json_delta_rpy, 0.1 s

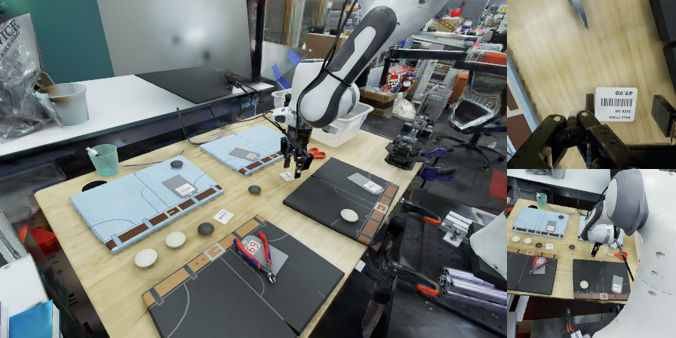R 544 -47 26, 0 0 -100, -87 49 0, 58. Camera 308 608 481, 42 -71 -56, -83 -55 7

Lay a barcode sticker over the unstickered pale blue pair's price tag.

{"arm": {"position": {"x": 0.2, "y": 0.0, "z": -2.6}}}
